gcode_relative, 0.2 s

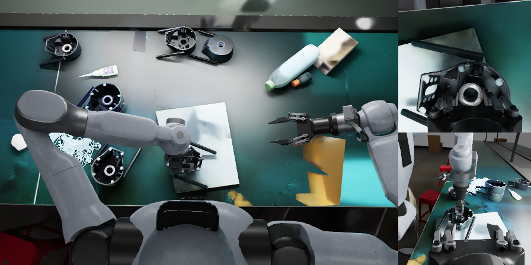R 336 -248 275, 0 91 -42, 100 3 7, 60. L 300 53 37, 1 0 -100, 5 100 0, 46. Camera 43 -13 1156, 31 0 -95, 1 -100 1

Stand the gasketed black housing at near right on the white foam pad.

T1 G91 G1 X0.0 Y0.0 Z0.0 A0.0 B0.0 C0.0 S60.4
T2 G91 G1 X0.4 Y-0.2 Z0.3 A0.0 B0.0 C0.0 S60.6
